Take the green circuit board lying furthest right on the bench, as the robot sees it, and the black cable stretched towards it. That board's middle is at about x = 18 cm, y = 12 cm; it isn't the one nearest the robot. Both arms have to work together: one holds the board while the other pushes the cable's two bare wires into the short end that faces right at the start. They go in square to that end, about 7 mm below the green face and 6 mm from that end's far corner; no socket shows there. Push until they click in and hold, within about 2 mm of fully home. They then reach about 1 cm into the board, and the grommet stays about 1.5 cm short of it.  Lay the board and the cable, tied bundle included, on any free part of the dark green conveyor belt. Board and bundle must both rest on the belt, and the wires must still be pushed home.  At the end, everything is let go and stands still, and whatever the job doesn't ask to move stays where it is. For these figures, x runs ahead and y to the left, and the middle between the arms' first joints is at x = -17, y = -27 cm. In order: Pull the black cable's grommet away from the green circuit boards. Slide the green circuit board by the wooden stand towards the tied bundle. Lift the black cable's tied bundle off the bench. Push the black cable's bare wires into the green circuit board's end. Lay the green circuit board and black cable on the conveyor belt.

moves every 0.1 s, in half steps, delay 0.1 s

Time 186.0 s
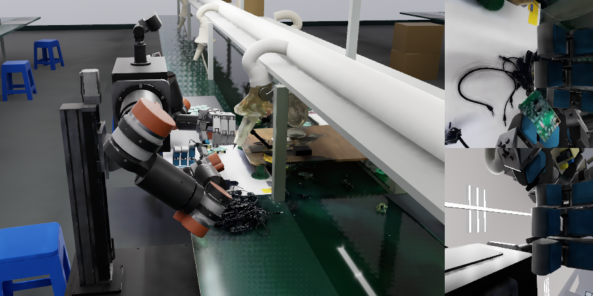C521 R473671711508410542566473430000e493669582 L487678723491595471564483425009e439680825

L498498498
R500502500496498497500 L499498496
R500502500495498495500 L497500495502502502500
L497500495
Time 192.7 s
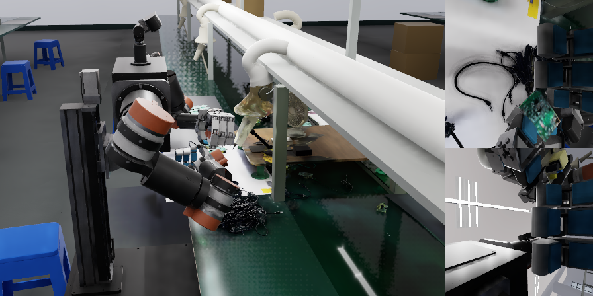C521 R474673712502413549567465434000e499663584 L485678720488596474563487423009e442678825

hold
R502500502
hold
R502500502
R500500500
hold
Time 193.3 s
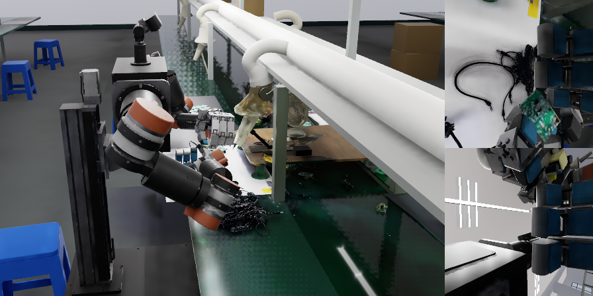C521 R474674712502413549567465434000e499663585 L485678720488596474563487423009e442678825

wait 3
R500500502
hold
R500500502
R499498504
R501500504
hold
hold
R502500502
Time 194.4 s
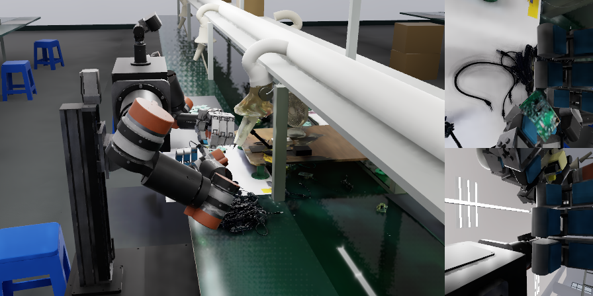C521 R475674712502413549567465434000e499663585 L485678720488596474563487423009e442678825

hold
hold
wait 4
R502502500
hold
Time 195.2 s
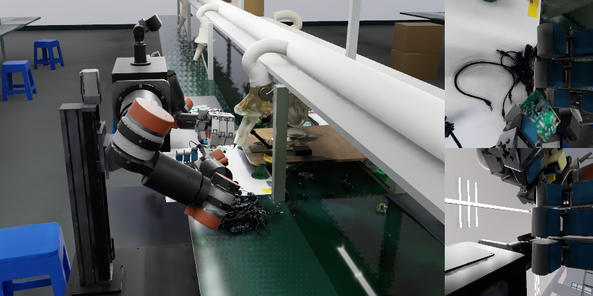C521 R475674713502413549567465434000e499663585 L485678720487596474563487423009e442678825

hold
R502500500
R502502502
R502502502
hold
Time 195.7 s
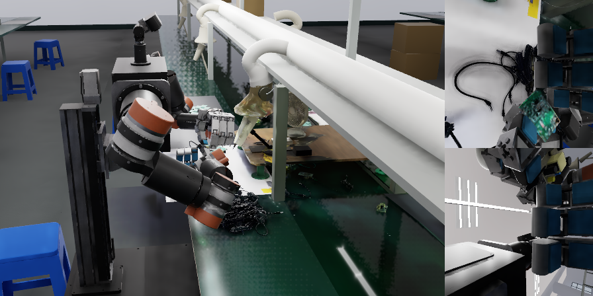C521 R475674713502413549567465434000e499662585 L485678720488596474563487423009e442678825

R502500500
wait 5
R502500500
R502502502
hold
hold
hold
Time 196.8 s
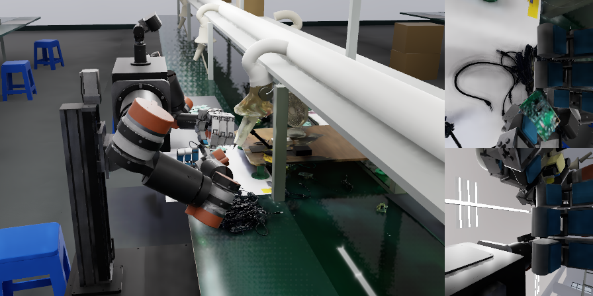C521 R476674713502413549567465434000e500662586 L485678720488596474563487423009e442678825

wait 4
R502500500
hold
R502500502
hold
hold
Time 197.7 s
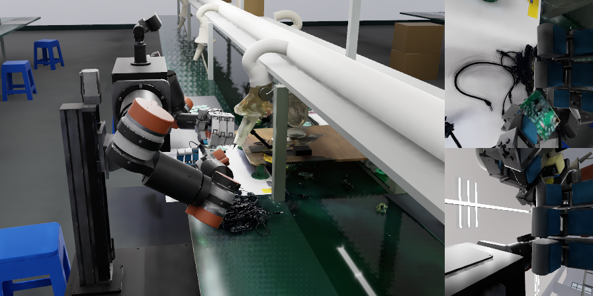C521 R476674714502413549567465434000e500662586 L485678720488596474563487423009e442678825

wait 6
R502500502
hold
hold
hold
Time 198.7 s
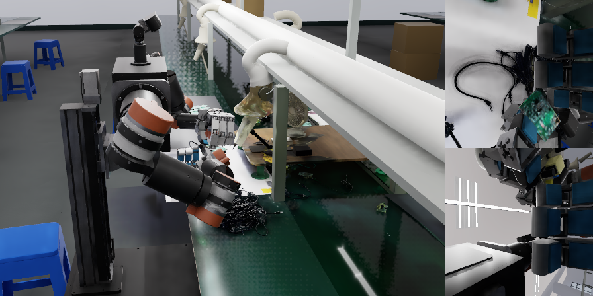C521 R476674714502413549567465434000e500661586 L485678720488596474563487423009e442678825

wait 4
R500500498
hold
R498500500
hold
hold
hold
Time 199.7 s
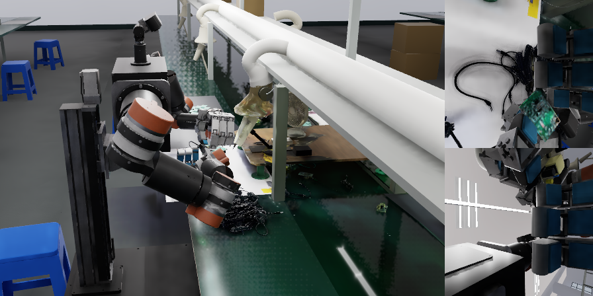C521 R476674714502413549567465434000e500662586 L485678720488596474563487423009e442678825

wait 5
R500500498500500500514
R500500498500500500505
hold
R502500500
R502500500500500500515 L500498500
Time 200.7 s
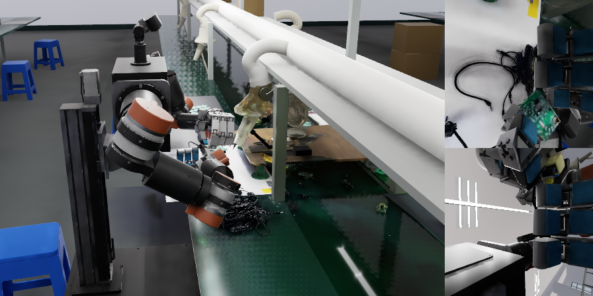C521 R476674713502413549567465434000e500662586 L485678720488596474563487423009e442678825

R500500500500500500515 L500498502
R499504496500500500512 L499496504
R499508494500500500507 L499492504
R496510487500500500510 L495486507
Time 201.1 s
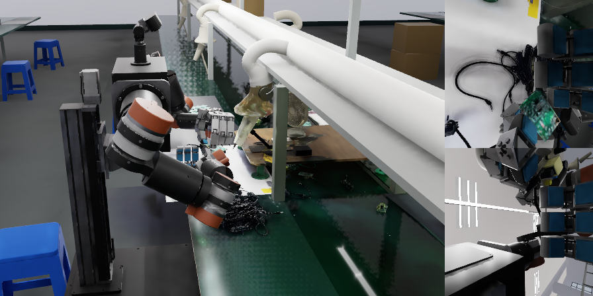C521 R476675713502413549567465434017e500662585 L485677721487596474563487423009e442678826

R490512483500500500508 L492482513
R493506489 L497490510
R498500488500500500507 L497494506
R496500483500500500507 L493492505
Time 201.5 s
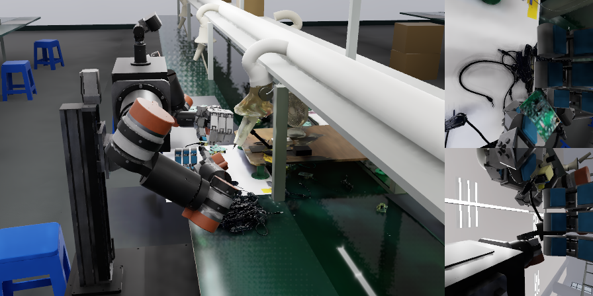C521 R474676710502413549567465434026e498664583 L484675723487596474563487423009e442677828

R497500481 L493490507e502488518
R498500484 L495492507e503488519
R500500488 L495494505
R499498490500500500506 L497496504
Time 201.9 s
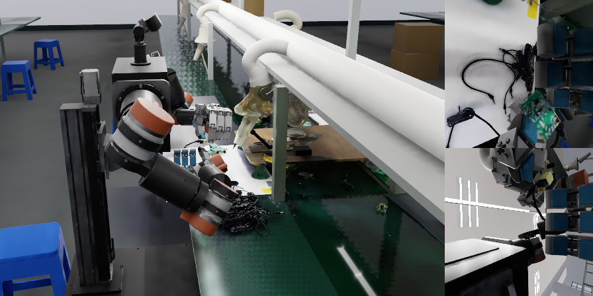C521 R474676707502413549567465434030e498665579 L483673724488596474563487423009e442675831

R500498488500500500506
R500498488 L498498502
R499498490
R499498490 L500498502
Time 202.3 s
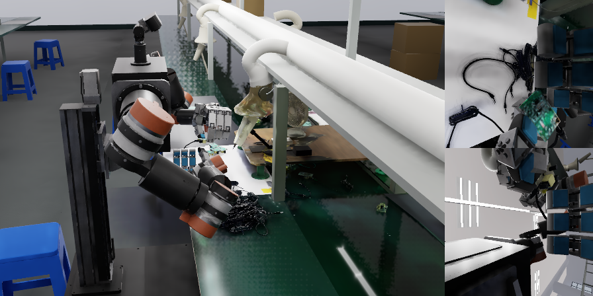C521 R473676704502413549567465434035e498666577 L483672724488596474563487423009e442675831

R501498492
R501498492 L500498502
R501498492 L498498502
R501498494
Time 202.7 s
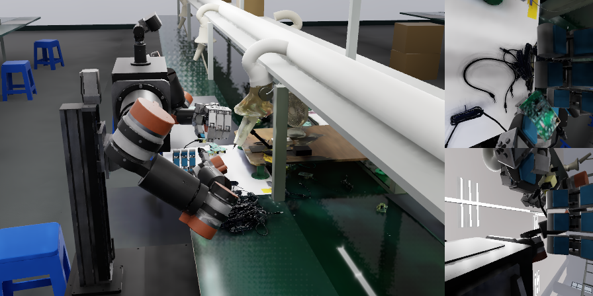C521 R473675702502413549567465434035e498666575 L482672724488596474563487423009e442675832

R499500496
R499500496 L500498500
R501498496 L500498502e505492509
R501498496 Le505492511
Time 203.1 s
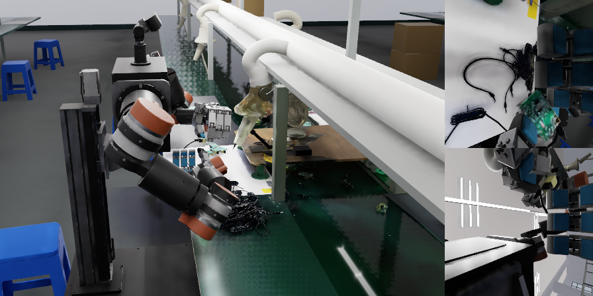C521 R473675702502413549567465434035e498666574 L482672725487596474563487423009e442675832

R501500494
R501500494
R501498496
R501498496
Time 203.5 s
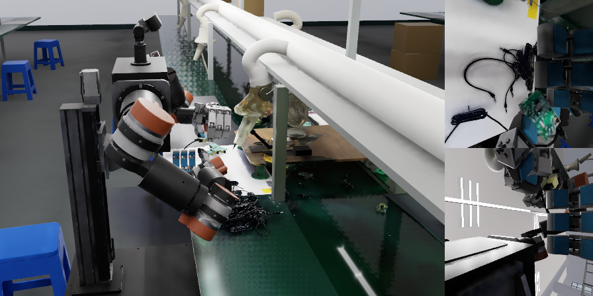C521 R473675700502413549567465434035e498666573 L482672725488596474563487423009e442674833

R501500496
R501500496
R499498496
R501498496
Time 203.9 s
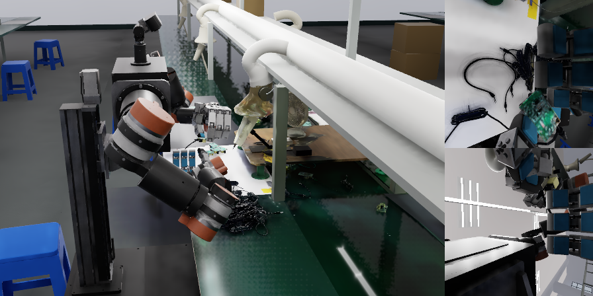C521 R473675700502413549567465434035e498666572 L482672725488596474563487423009e442674833

hold
hold
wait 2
L497492506498502498500
L494484511496504497500
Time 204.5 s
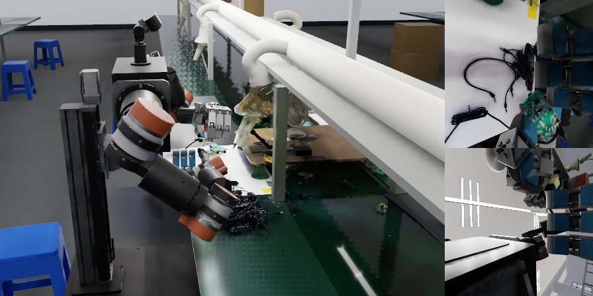C521 R473675699502413549567465434035e498666571 L482671725488596473562487423009e442674833

L492470525491506495500
L489458537485508492500
L488454545485508494500
L491452549487510494500
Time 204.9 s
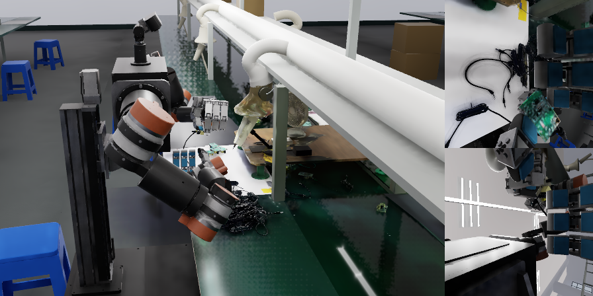C521 R473675699502413549567465434035e498666571 L480664731490594466557477421009e441673836

L495454554489512492500
L496454558491512493500
L498454556493510493500
L499456554493510495500
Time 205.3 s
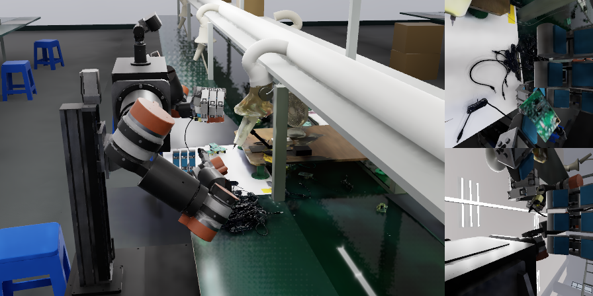C521 R473675699502413549567465434035e498666571 L478655741491591460550469419009e441670840

L499470540495508495500e509504493
L501482524498504498500e506514483
L503490510
L502498502
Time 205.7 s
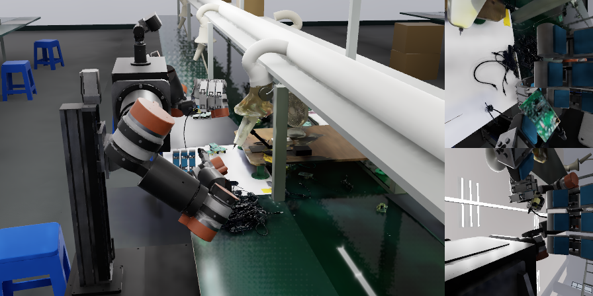C521 R473675699502413549567465434035e498666571 L478648750492590457544464417009e442669840

hold
hold
hold
hold
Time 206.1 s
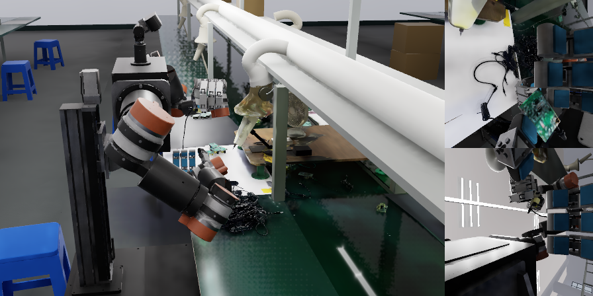C521 R473675699502413549567465434035e498666571 L478648750492590457544464417009e443669840

hold
hold
hold
hold
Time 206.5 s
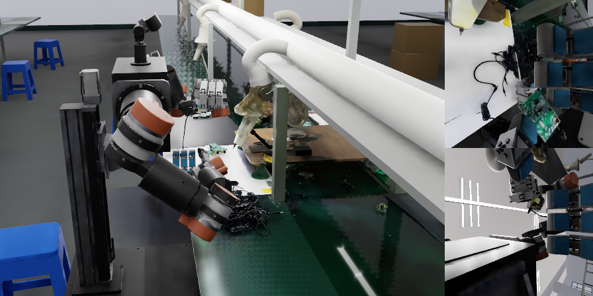C521 R473675699502413549567465434035e498666571 L478648750492590457544464417009e443669840

hold
hold
hold
hold
hold
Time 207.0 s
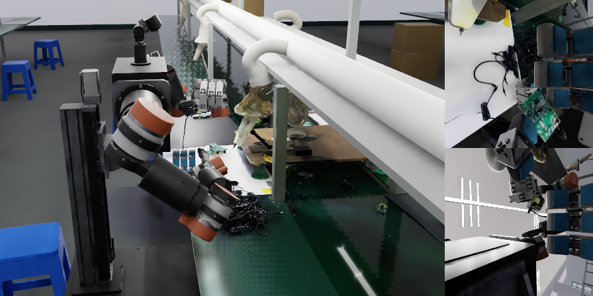C521 R473675699502413549567465434035e498666571 L478648750492590457544464417009e443669840

hold
L498496512
L497492524498502498500
L498496518e497510492
L500496516e498514488
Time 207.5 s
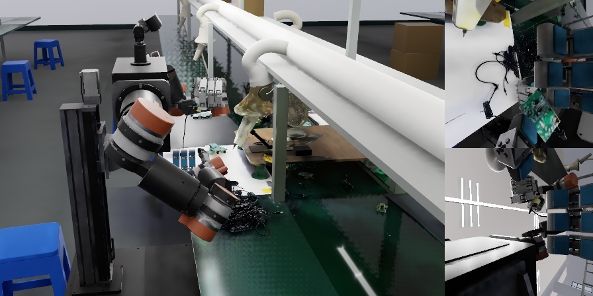C521 R473675699502413549567465434035e498666571 L477647753492590456543464417009e442669841

L501492522
L498492526
L498492528e495510493
L498492528498500498500e498516486
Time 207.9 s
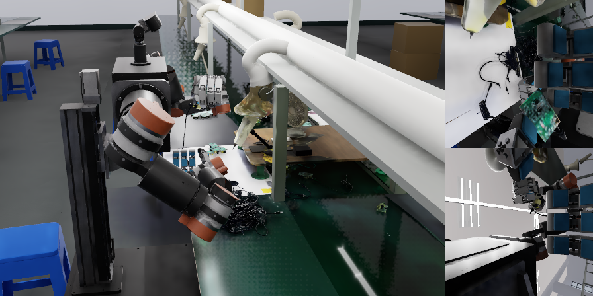C521 R473675699502413549567465434035e498666571 L477645758492590456543464417009e441670841

L499494520
L497494520
L499494524
L498494526e504512484
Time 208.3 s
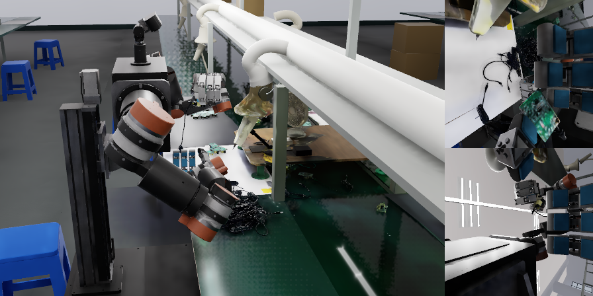C521 R473675699502413549567465434035e498666571 L477644763493589455542462418009e441671840

L498492526e507518477
L500490526496500497500
L498492526
L500496516
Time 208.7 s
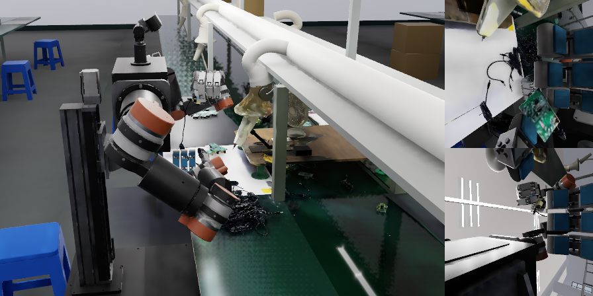C521 R473675699502413549567465434035e498666571 L476642769493589455542461418009e442673838

L498496518e507512481
L497494524e509514477
L500494526498496498500
L498494526
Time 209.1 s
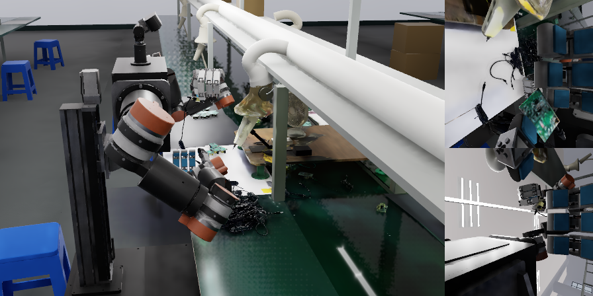C521 R473675699502413549567465434035e498666571 L476641774493589454542461418009e443674836

L496494526e508506489
L496494528e513508482
L499494520
L497496520498496498500
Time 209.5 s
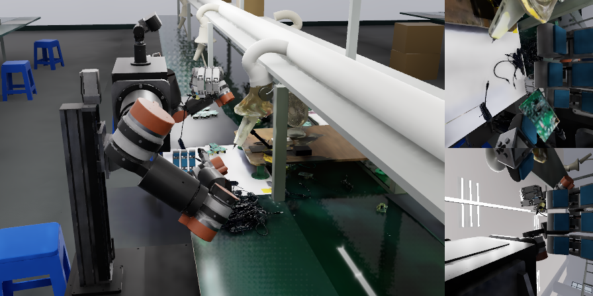C521 R473675699502413549567465434035e498666571 L475640779494589454543461418009e444674835

L496498526
L496498528500496500500e508508485
L496498526500494500500e513510480
L496496526498494498500
